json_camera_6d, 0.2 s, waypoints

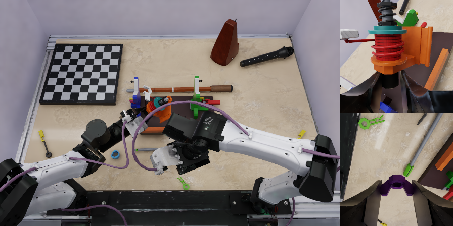R 72 134 850, -21 44 87, -40 -85 33, 44. L -72 -5 895, 79 -54 28, 55 83 6, 25. Camera 957, -1 -48 -88
{"right": {"position": [0.072, 0.134, 0.850], "rotation": [-0.891, 0.285, -0.352, -0.404, -0.852, 0.333], "gripper": 0.044}, "left": {"position": [-0.072, -0.005, 0.895], "rotation": [0.265, -0.103, -0.959, 0.550, 0.833, 0.062], "gripper": 0.025}}

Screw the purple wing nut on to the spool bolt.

{"right": {"position": [0.061, 0.084, 0.810], "rotation": [-0.878, 0.169, -0.448, -0.346, -0.870, 0.352], "gripper": 0.032}, "left": {"position": [-0.072, -0.005, 0.895], "rotation": [0.265, -0.103, -0.959, 0.549, 0.834, 0.062], "gripper": 0.013}}
